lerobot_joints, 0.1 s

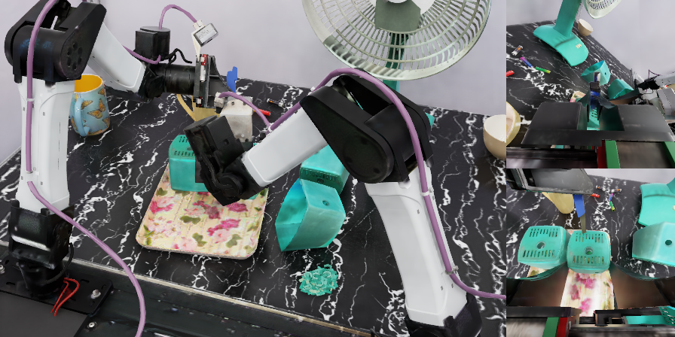R joints 65 119 68 18 48 25, 319 95 73, 92 19 -35, 20 -98 1, 82. L joints -3 113 61 36 68 -17, 424 123 146, 30 -95 -10, -79 -31 53, 11. Camera -475 -183 714, 76 23 -61, 30 -95 0
{"right_j1.pos": 65.0, "right_j2.pos": 118.6, "right_j3.pos": 67.8, "right_j4.pos": 18.1, "right_j5.pos": 48.5, "right_j6.pos": 25.1, "right_grip.pos": 96, "left_j1.pos": -3.3, "left_j2.pos": 112.7, "left_j3.pos": 60.8, "left_j4.pos": 35.6, "left_j5.pos": 68.5, "left_j6.pos": -17.1, "left_grip.pos": 12}

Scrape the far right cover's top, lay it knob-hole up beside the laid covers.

{"right_j1.pos": 65.0, "right_j2.pos": 118.7, "right_j3.pos": 67.7, "right_j4.pos": 17.9, "right_j5.pos": 48.6, "right_j6.pos": 25.5, "right_grip.pos": 48, "left_j1.pos": -3.7, "left_j2.pos": 113.6, "left_j3.pos": 58.0, "left_j4.pos": 33.5, "left_j5.pos": 68.8, "left_j6.pos": -16.1, "left_grip.pos": 0}
